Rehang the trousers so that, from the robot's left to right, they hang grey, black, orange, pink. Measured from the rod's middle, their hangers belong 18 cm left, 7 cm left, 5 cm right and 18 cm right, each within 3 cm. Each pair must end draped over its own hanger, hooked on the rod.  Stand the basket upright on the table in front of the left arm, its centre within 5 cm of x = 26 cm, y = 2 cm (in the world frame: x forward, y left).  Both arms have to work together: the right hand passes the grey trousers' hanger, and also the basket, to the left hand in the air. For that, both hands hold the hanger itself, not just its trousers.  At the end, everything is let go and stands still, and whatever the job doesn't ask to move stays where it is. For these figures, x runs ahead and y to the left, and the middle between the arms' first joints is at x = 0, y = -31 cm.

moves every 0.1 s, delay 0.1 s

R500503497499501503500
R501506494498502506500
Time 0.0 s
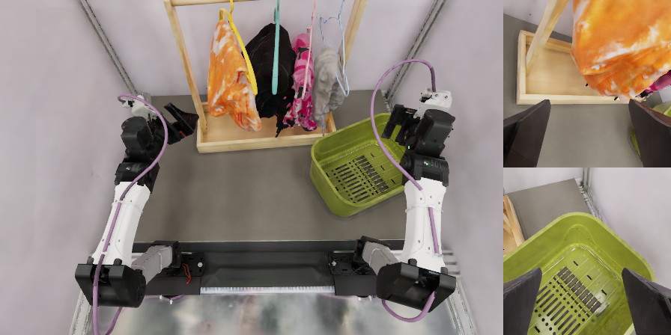C560 R606664378534535588594497465089 L443662386525519595582444490088

R501514485494505514500
R502520478492508521500
R502525471489512527500
R500524468489514531500
R497522467489515532482
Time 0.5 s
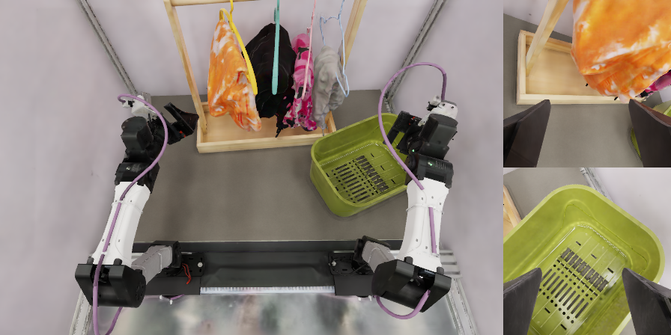C560 R608674370533552578588512454089 L443662386525519595582444490088

R495522466488516532482
R494524465486517531471
R492524465485518531483
R493523464484519530488
R492523463483520529500
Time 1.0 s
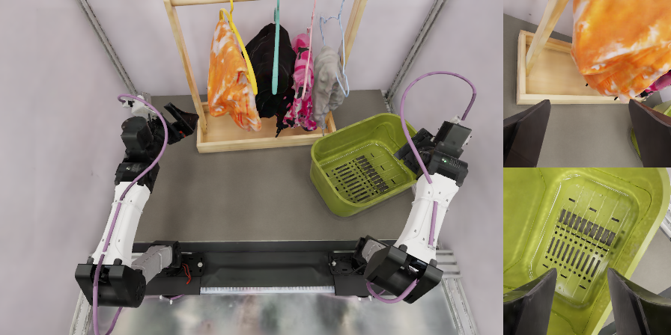C560 R609685358527576559567529432055 L443662386525519595582444490088

R492521463483519526500
R492519464482518525500
R492513471486514520500
R493506478489511515500
R493500487494506509500
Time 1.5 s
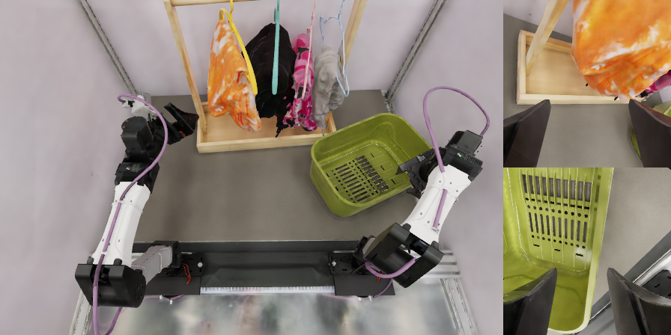C560 R609695346514592535542527413055 L443662386525519595582444490088

R495495493498503505500
R497493497500502503500
R499492499
R499492500
R499492500
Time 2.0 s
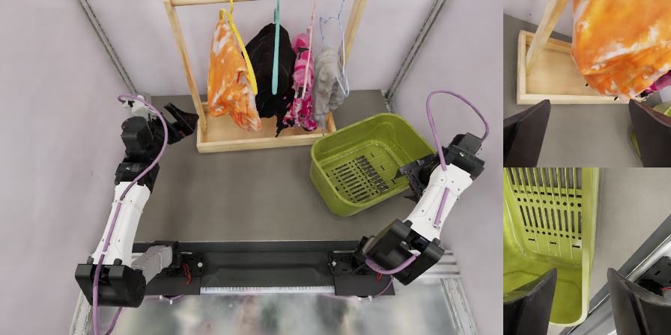C560 R607695344511594533539526412055 L443662386525519595582444490088

R500493500
R499496500
hold
hold
hold
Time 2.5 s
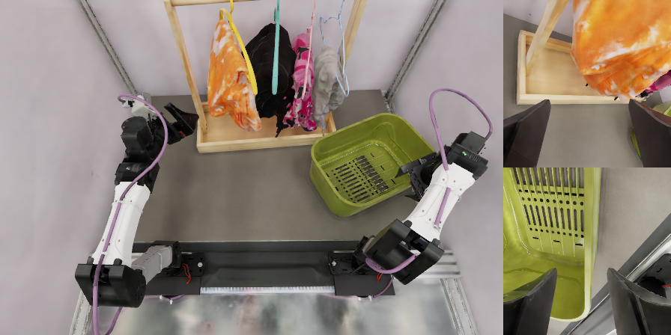C560 R607694344511594533538527412055 L443662386525519595582444490088

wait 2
R502505501500499500500
R502510501499498501500
R503521503498498504500
R504532504497497505500
R504539506497497505500
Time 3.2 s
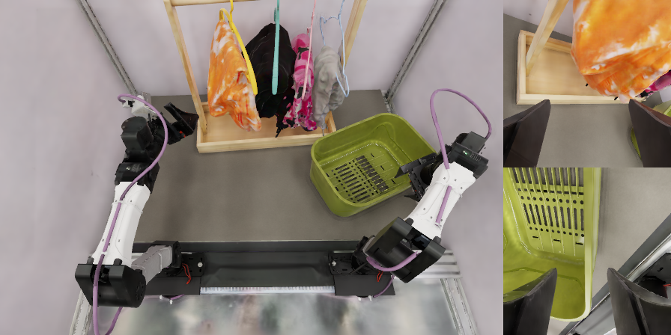C560 R608696345508594532537527411055 L443662386525519595582444490088

R502541508498496504500
R503536510500496502500
R502534511501496501500
R502527510501496501500
R501523508501497500500
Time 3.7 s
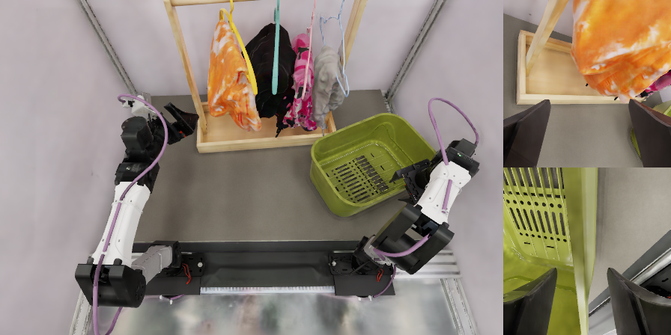C560 R608708347502596529536526410055 L443662386525519595582444490088

R500515506501497500500
R498512503
R497510502500497500460
R496509500499497500460
R496510500499497500460
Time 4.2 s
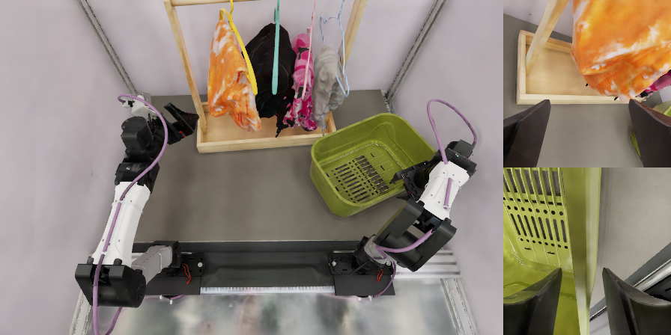C560 R609710348502595530537527411017 L443662386525519595582444490088

R496509499499498501483
R497508499499498500489
R498508498499500501492
R498508498499500501492
R498508498499500501492
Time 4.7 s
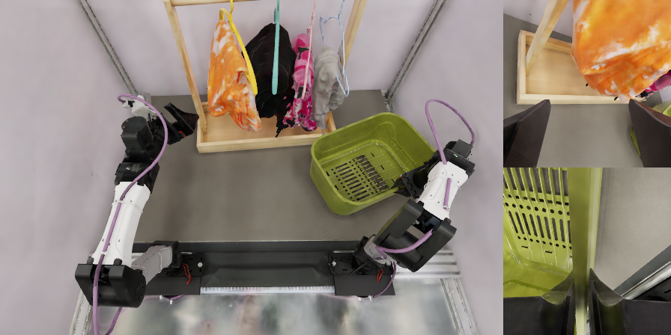C560 R609710349502595531538527412010 L443662386525519595582444490088

R498508498
R498508498
R497507498
R497508498
R497508498
R498508498
R498507498
R498507498
R497508498
R498507498
R497508498
R497508498
R497508498
R498504498 L502502497497501501500
R498500499 L504504494495501502500
R498489499500499502492 L510509485487504504500
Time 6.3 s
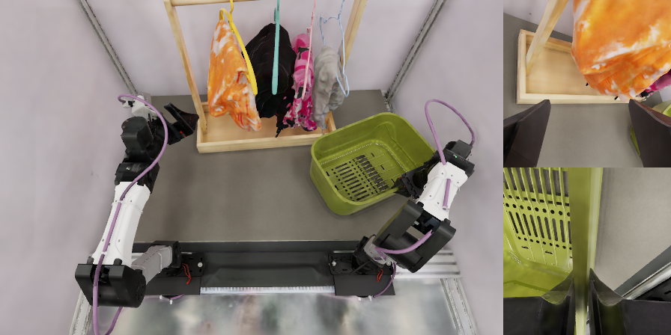C560 R609710349503595531539528412010 L443663385525521595582444491088

R498478500502499501492 L515511477482506507500
R486467497502495501492 L519514468476509510500
R474457494503491501492 L518522461472510512500
R457455490504485501492 L517530456468511514481
R444455486505481501491 L515534453466512515481
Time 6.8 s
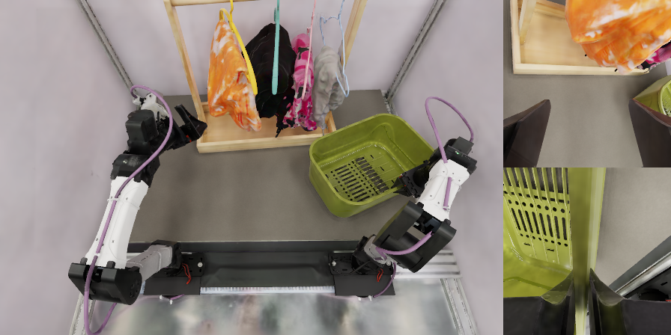C560 R605706347500596528543525413010 L451666376532545584586449495083

R436461484506477501491 L514534450465513516471
R436468483506475502491 L512531448466514516484
R440476486506475502491 L510529447467515516489
R443483488505475503491 L509526446468515516500
R445489492504476503491 L508522447469515515500
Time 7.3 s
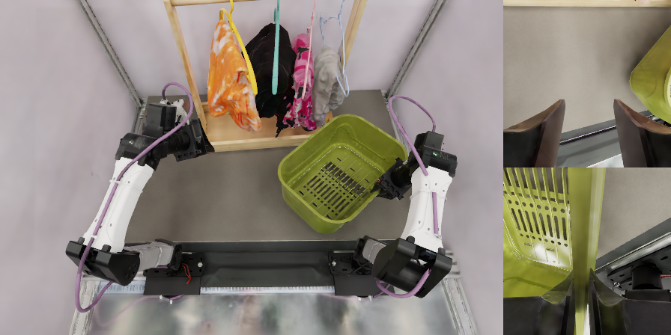C560 R582698340491596528570526434010 L459675362535577554592461496054

R446493495503477503491 L507519449471515514500
R447494498503479504491 L503514458477513511500
R447493501503480504491 L500509466482510509500
R444491505504481504491 L497504477489506506500
R440491510504481505491 L497500484494504504500
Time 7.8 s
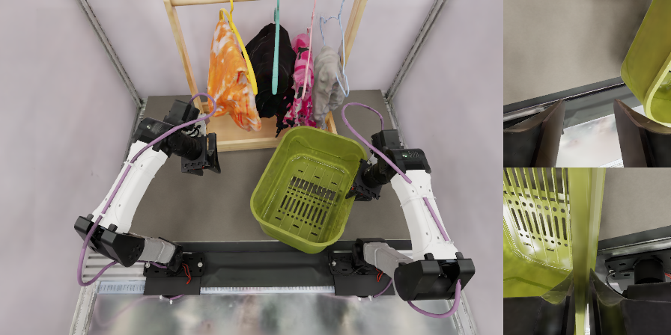C560 R559699336482597518591523467010 L462681349530592526595471492054

R433489518505482505491 L497499490496502502500
R427485525507485506491 L497498492498502502500
R425480532509489508491 L498498494
R424478537510493510491 L498497495
R438478534510498511491 L498498496
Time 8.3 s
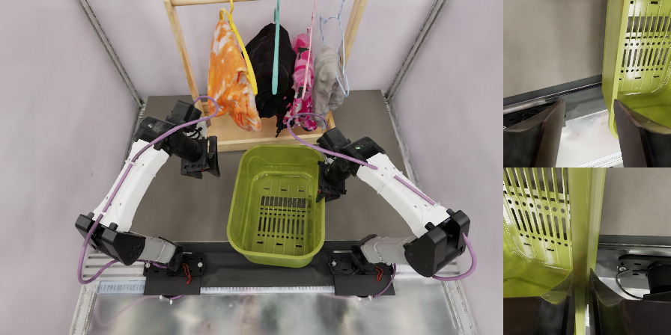C560 R537702337481598509597520490010 L462681348529593524596472491054

R451478529510501511491 L499498497
R469478522509503510491 L499500498
R479476516508503509491
R484476515508503509491
R485476513507502509491
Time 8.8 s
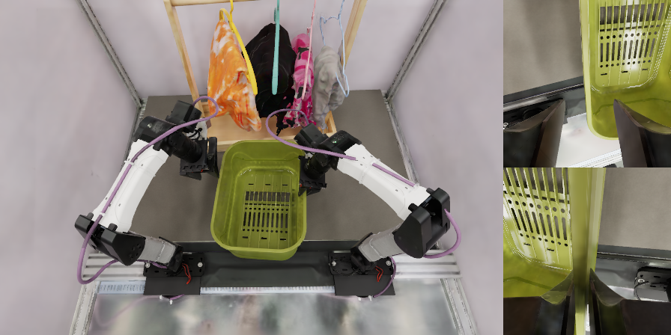C560 R529703342480597511597521491010 L461681347529593523596473490054

R485477512507502510491
R485477512507502510491
R486479511506502509491
R488483508505501508491
R492488504503500506491
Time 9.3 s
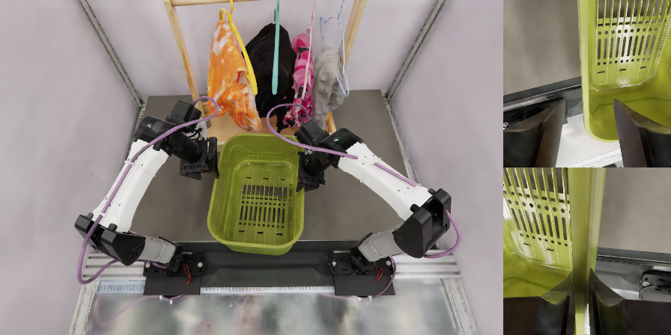C560 R527698345476596517596526490010 L461681347529593523596473490054

R495494500501499504491
R498496497
R499497497
R500497498
hold
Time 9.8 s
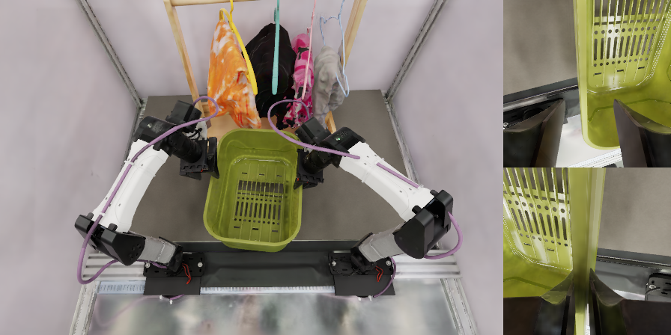C560 R525697345473595517595529490010 L461681347529593523596473490054

hold
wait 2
L501505503
L501509506
L502520510500501499500
L503532513
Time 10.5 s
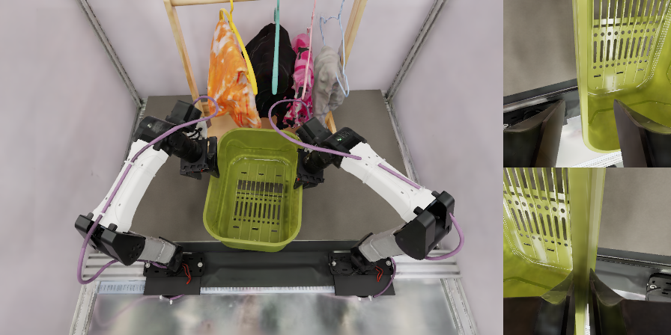C560 R525696345472594518595530490010 L462681348529593524596473490054

L505538512
L508537513
L510532513
L511530512502501498500
L510524510
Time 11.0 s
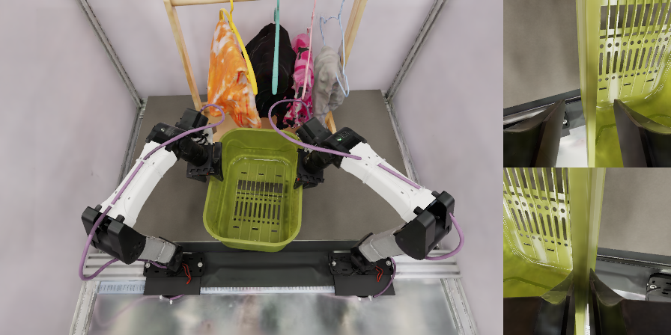C560 R525696345472594518595530490010 L463694351528593522596474489054

L508520508
L507513504
L505509502
L503507499500500499460
L502506498499500499460
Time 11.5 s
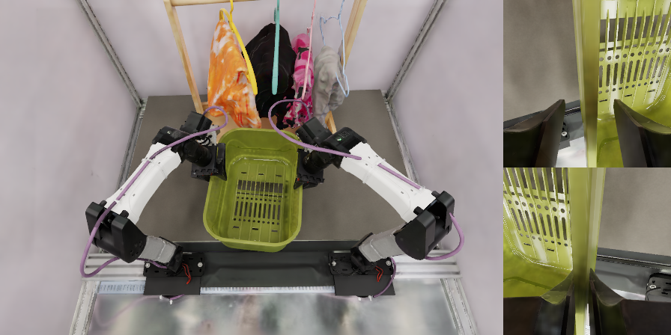C560 R525696345472594518595530491010 L465697354529592525595473488044

L501507497499500500460
L501506497498500500482
L500505496498500500488
L498504497499499501491
L498503498499499501491
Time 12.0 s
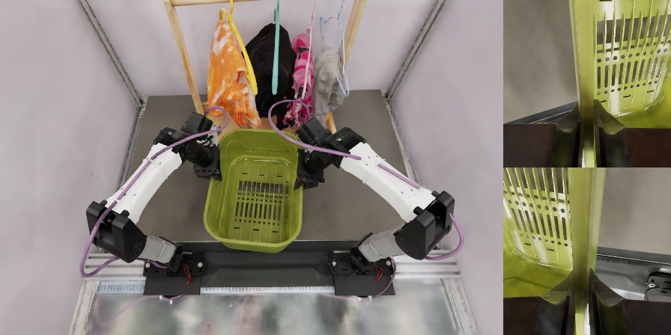C560 R526697345473595517595529490010 L466698353531592524595471488009

R499500502 L497502498499499501491
R498499502 L497501499
R498499502 L497500499
R498499502 L498500498
R498499502 L498500498
R499499502 L498500498
R499499502 L497500499
R499499502 L498500499
R499499502 L498500498
R499499502 L499500498
R499499502 L498500498
R499500502 L498500498
R499500502 L498501498
L499501498
L499501498
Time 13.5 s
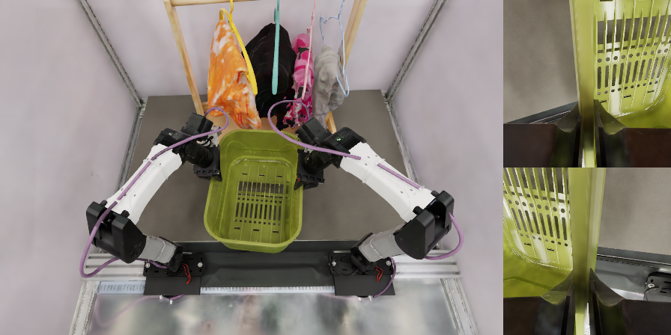C560 R526697345473595517595529491010 L466699353531592524595471488009

L499501498
R499500500500500501540 L499501499
R499500500500500501540
R501501500500500500536
R511509493497501493500 L510494505502502495491
R516513490495502490500 L517489509504502490491
R517514490495502490500 L518489511505502490491
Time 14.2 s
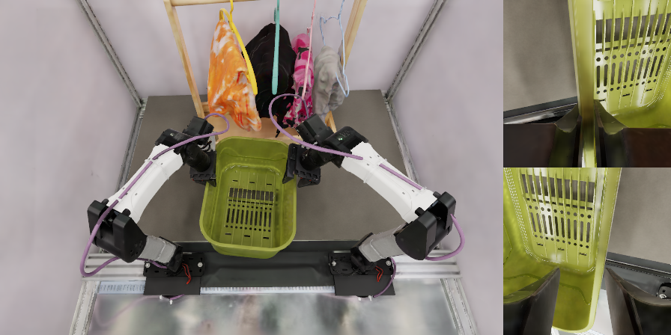C560 R521693347464591521592538494049 L461702350521596520598481491009

R516513491495502491500 L517489510505502490491
R515506491495501492500 L516489508504502491491
R513498491496501494500 L512491506503502493491
R515479490497500496500 L508492503502501495491
R516460491 L504495501501501497491
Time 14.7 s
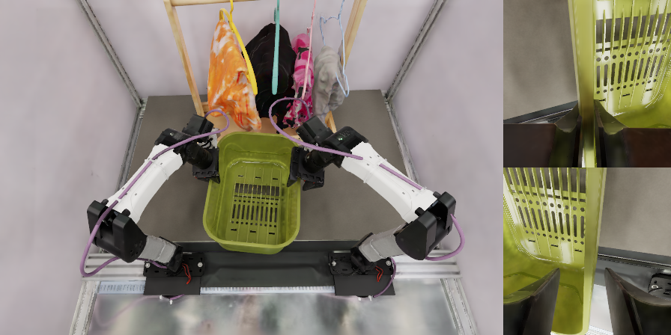C560 R525694344471594517595530491049 L465700353528593523596473489009

R520445501508500501500 L501498499
R525443508515500501500
R528452519524499500500 L492497498500499500491
R528456529531499500500 L485495498500498500491
R525459538537498500500 L466492494500495500491
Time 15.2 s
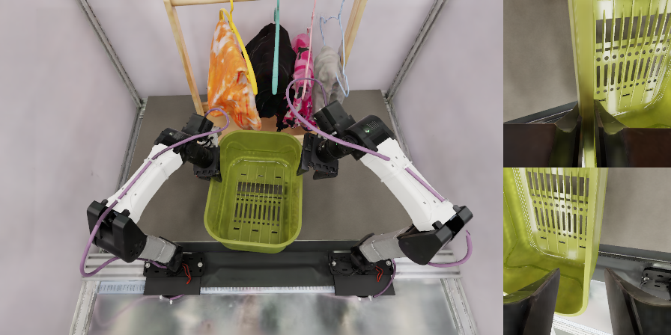C560 R533675347469589534594534495049 L465699353530592523595472488009

R521456548541498500500 L448489489500492500491
R518454553543498499500 L433490484500489500491
R517455556543499497500 L427496480498487501491
R517454557543500495489 L427505483495485501491
R517450558545501494489 L430511490492483501491
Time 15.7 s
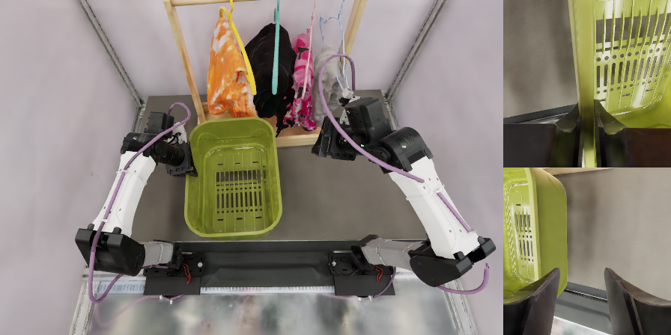C560 R541660360469566569594533511048 L440692354526589537595470506009

R518444558546503493487 L432511496491483500491
R519439557547504492494 L435508501492483499491
R520434556547506492500 L435502501493485498491
R521431554547508492500 L436496500495487497491
R522429551547510493500 L439499494496491497491
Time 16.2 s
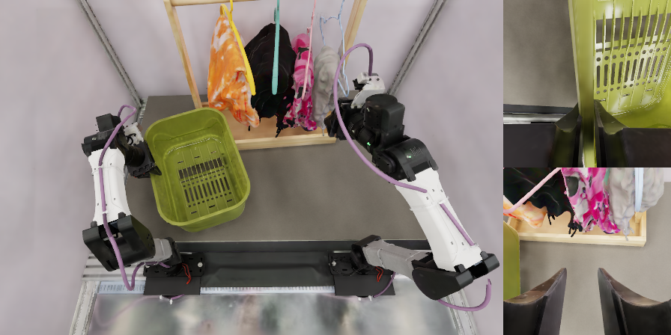C560 R549644379478526594597516519035 L407692358512591540590473535009

R523427548547511493500 L443505489495494496491
R524426543547512494500 L454520486493498495491
R524426538546513495500 L463529485493502494491
R520438530539511496500 L479536487494504493491
R516450522531509497500 L490538490495505493491
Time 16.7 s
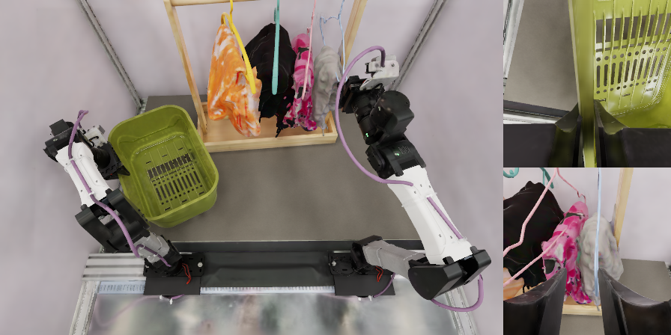C560 R555627392489487599599504511035 L387696357509592539587474542009

R511463511522506498500 L501537492496504494491
R507472505515504499500 L508538491496503493491
R504482503510502499500 L511536490495501493491
R503490503507502499500 L511533489495501493491
R502494504505501499500 L510527489495500493491
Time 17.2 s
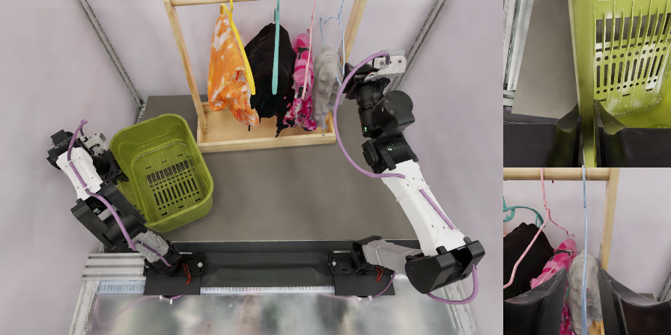C560 R558619394493472596600502508035 L385706357510591540588474539009

R502496504504501499500 L511523489495500494491
R501498504503501499500 L511519489495500494491
R500499503 L510517488494500494491
L509515488494500495491
L509515488494500495491
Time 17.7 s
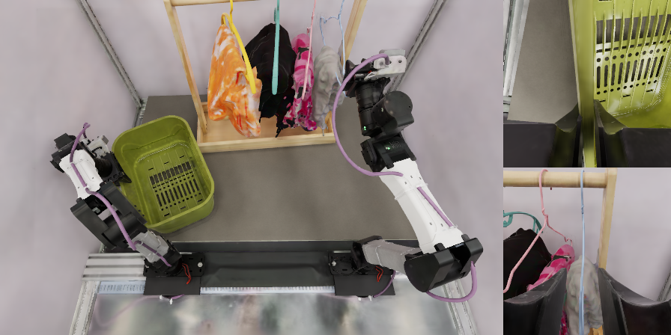C560 R558618395494469595600501506035 L385708357511591541588472538009

L509515488494500495491
L509515488494500495491
L508514488494500495491
L506510489494500496491
L504506492496500498491
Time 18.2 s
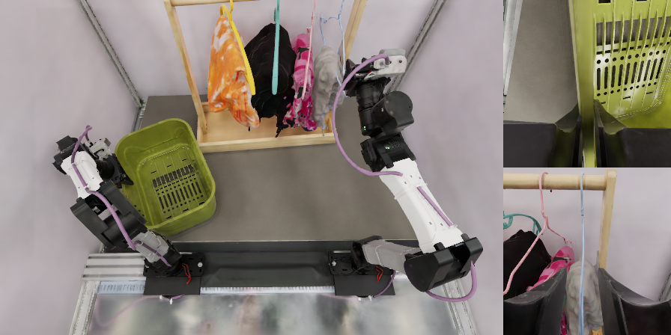C560 R558618395494468595600501506035 L387710356514591539587470538009

L503504493496499498491
L503503494497500499491
L502502494497500499491
L502502495497500499491
L502502495
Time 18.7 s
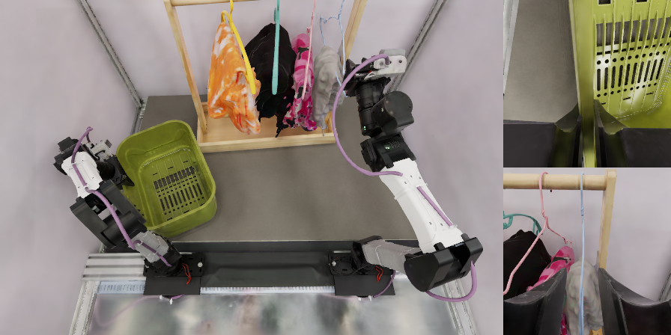C560 R558618395494468595600501506035 L387711356514591538587470539009

L501501496
L501501496
L501501496
L501501496
L501501496
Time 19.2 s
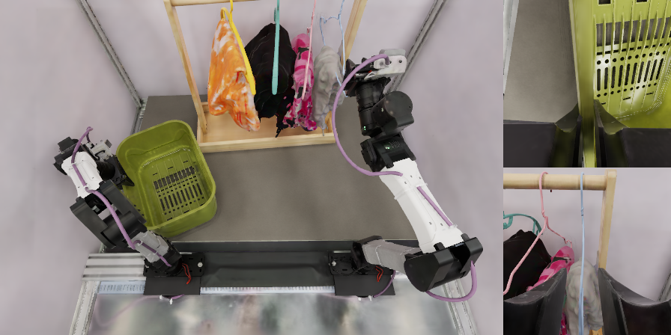C560 R558618395494469595600501506035 L387711356514591538587470539009

L501501496
L501501496
L501501496
L501501497
L501501497
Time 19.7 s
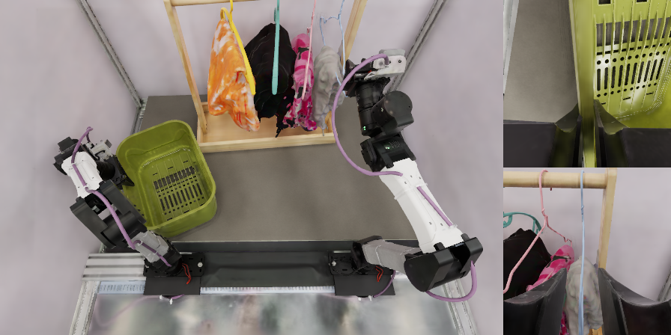C560 R558618395494469595600501506035 L387711356514591538587470539009

L501501497
L501501497
L501501497
L501501497
L501501497
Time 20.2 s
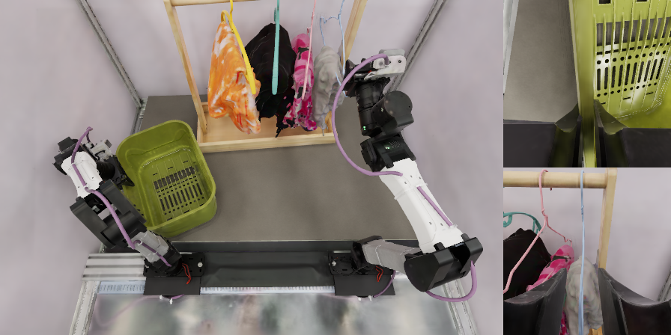C560 R558618395494469595600501506035 L387711355515591538587470539009

L500501498
L500501498
hold
hold
hold
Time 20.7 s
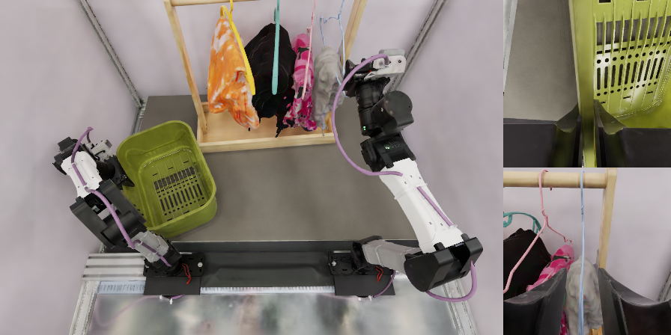C560 R558618395494469595600501506035 L387711355515592537587470539009

hold
hold
hold
hold
hold
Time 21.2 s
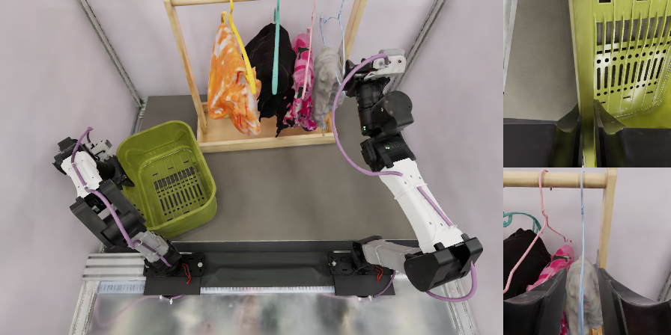C560 R558618395494469595600501506035 L387711355515592537587470539009

hold
hold
hold
hold
hold
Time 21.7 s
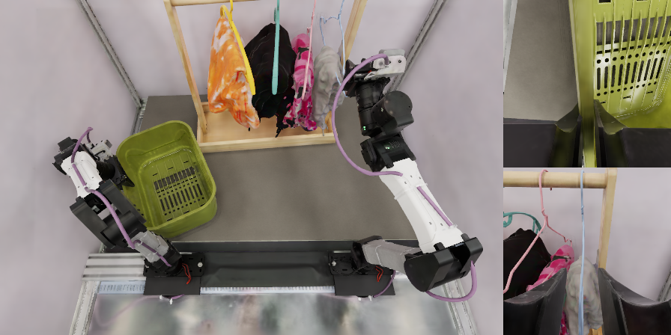C560 R558618395494469595600501506035 L387711355515592537587470539009

hold
hold
hold
hold
hold
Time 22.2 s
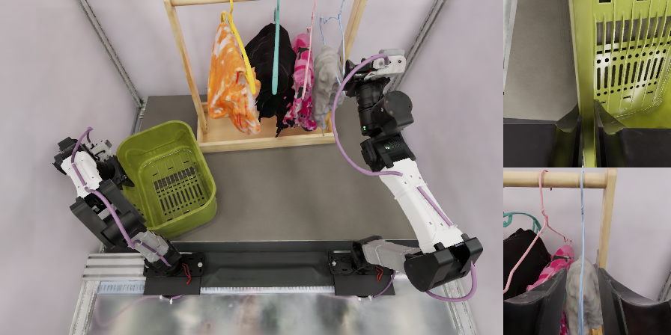C560 R558618395494469595600501506035 L387711355515592537587470539009

hold
hold
hold
hold
hold
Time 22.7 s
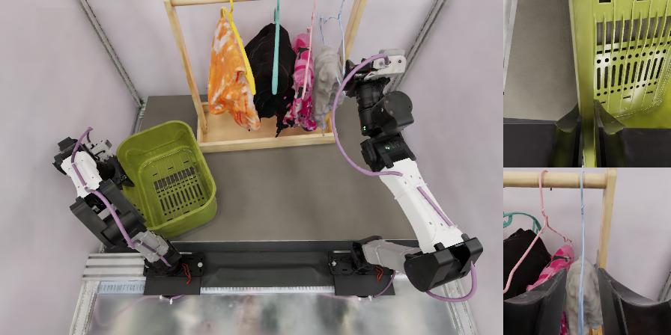C560 R558618395494469595600501506035 L387711355515592537587470539009

hold
hold
hold
hold
hold
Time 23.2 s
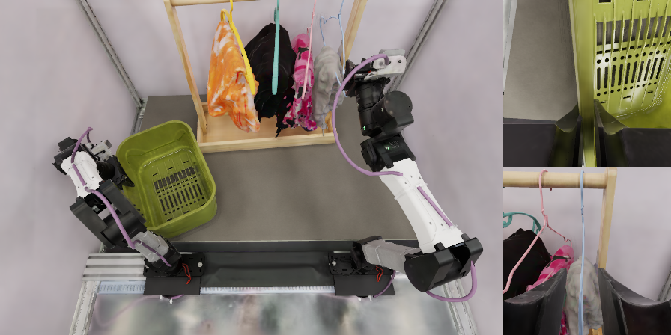C560 R558618395494469595600501506035 L387711355515592537587470539009

hold
hold
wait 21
R500500506499500500500 L500501500500500500540
R500500512498500500500 L501501500500500500540
R498500529494500500500 L499500501501500500536
